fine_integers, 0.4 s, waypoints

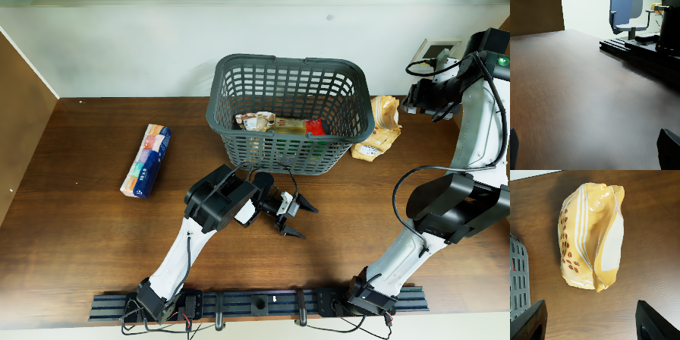R 452 -422 283, 53 -6 -85, -18 -98 -4, 63. L 212 -153 39, -49 -87 -5, -87 49 2, 88. Camera -18 27 802, 48 -2 -88, -2 -100 2
45246,-42237,28310,29961,-2884,8653,6316,21152,-15328,3877,8617,-14387,8014,8808

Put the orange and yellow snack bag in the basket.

45103,-43932,24177,30864,-1571,8130,6232,21139,-15327,3878,8594,-14387,7991,8818
